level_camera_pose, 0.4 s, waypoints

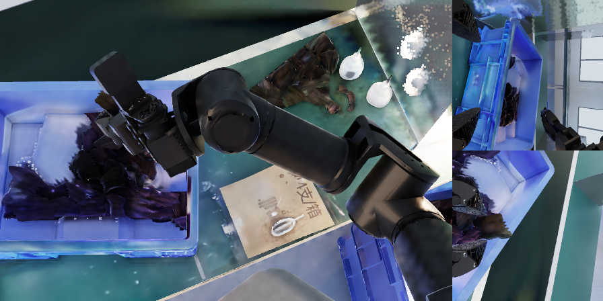R -191 901 390, -44 73 52, 77 0 64, 37. L -260 911 29, -24 29 93, 96 -3 26, 92. Camera 1101, 0 95 32, 100 0 0
R452725347456573552577500564037 L435728257476529593596497526092

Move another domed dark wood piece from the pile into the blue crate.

R432742345452571550572500569020
